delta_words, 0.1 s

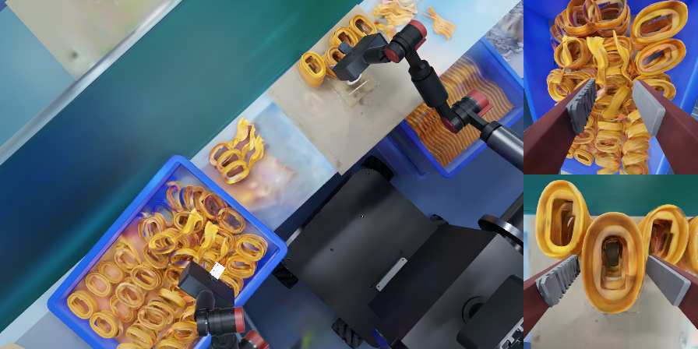R 247 1417 398, -27 94 21, 70 4 72, 70. L -137 1313 -214, -5 97 23, 78 18 -59, 36. Camera 1530, 0 100 4, 100 0 0

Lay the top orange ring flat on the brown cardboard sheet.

R right 0 close 39 L right 0 open 1
